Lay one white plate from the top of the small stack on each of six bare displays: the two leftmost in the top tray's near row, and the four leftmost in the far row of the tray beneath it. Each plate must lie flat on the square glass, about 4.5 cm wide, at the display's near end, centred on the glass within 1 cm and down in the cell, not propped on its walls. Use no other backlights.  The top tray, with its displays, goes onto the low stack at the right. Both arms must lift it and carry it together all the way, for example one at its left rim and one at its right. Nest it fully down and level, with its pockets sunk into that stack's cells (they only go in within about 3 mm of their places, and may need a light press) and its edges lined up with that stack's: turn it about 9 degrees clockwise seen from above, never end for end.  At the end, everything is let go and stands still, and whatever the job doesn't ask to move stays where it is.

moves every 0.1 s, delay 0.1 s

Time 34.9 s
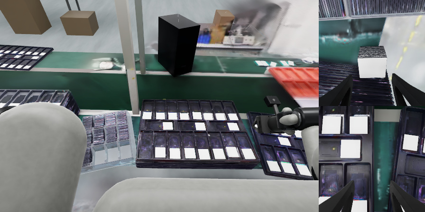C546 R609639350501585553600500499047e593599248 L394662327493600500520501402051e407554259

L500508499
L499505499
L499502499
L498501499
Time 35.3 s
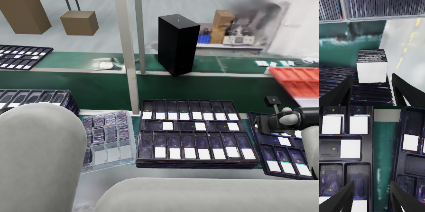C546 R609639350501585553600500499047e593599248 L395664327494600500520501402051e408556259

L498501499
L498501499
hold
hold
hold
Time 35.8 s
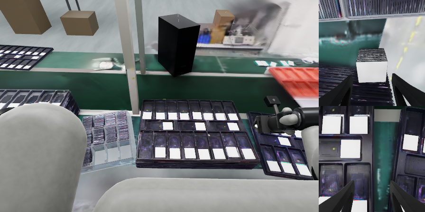C546 R609639350501585553600500499047e593599248 L394664327493600500519501402051e408556259

hold
L499505500500500500507
L499509500500500500507
L501509499
L503508499
L501507501
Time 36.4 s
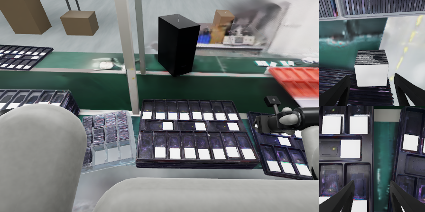C546 R609639350501585553600500499047e593599248 L394667327493600499519501402058e408559259

L500507500
L501505500
L501505500
L500504501
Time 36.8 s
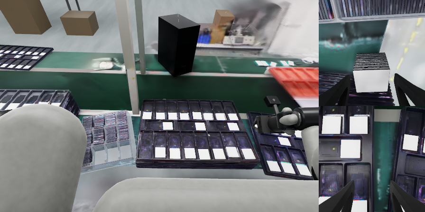C546 R609639350501585553600500499047e593599248 L394669327493600500519501402058e409561260

L501503500
L502501500
hold
hold
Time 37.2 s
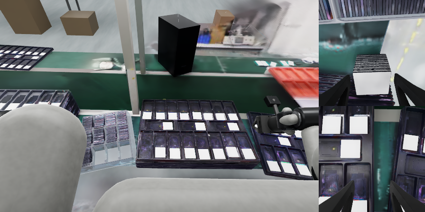C546 R609639350501585553600500499047e593599248 L394670327493600500519501402058e409562260

hold
L500500500500499500485
L500500500500499500485
L501500501500500500492
hold
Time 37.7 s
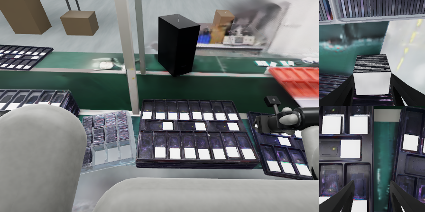C546 R609639350501585553600500499047e593599248 L394670327493600500519501402047e409562260

hold
hold
L500500500500500500507
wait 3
L500488500
L501478500
L509462501
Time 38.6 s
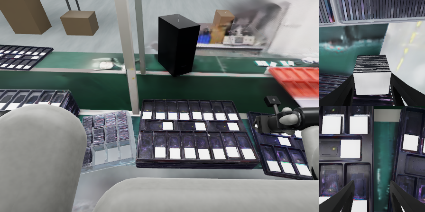C546 R609639350501585553600500499047e593599248 L395668327494600500519501402047e409560260

L516454501
L527467502500502501500
L529484503500503501500
L536496500500503500500
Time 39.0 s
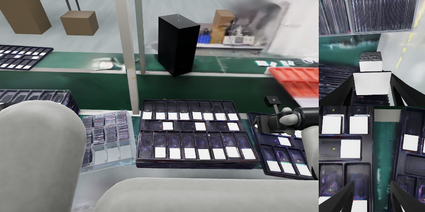C546 R609639350501585553600500499047e593599248 L403655328492600500518502402047e406548259

L527499498
L526497501500502500500
L529497502500502501500
L539498501499503499500
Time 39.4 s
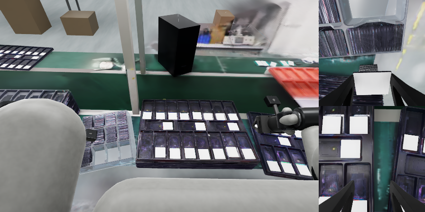C546 R609639350501585553600500499047e593599248 L414654328491600500516502401047e407549259

L530500501500503498500
L526499501
L530498501500502501500
L541499502499503500500
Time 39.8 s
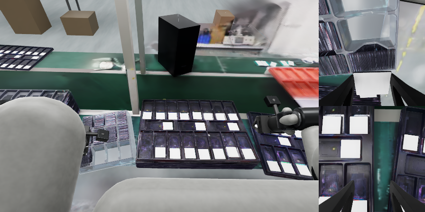C546 R609639350501585553600500499047e593599248 L425654328491600500514502401047e408552260

L532499502
L528498502500502499500
L530497501
L540498502500503499500
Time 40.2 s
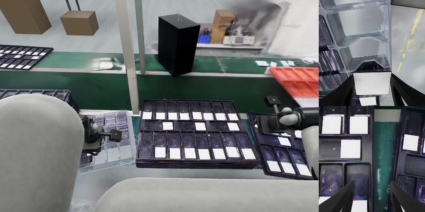C546 R609639350501585553600500499047e593599248 L437654328491600500511501401047e410557262

L532499502500503498500
L527498503
L530498502500502501500
L541498501500504499500
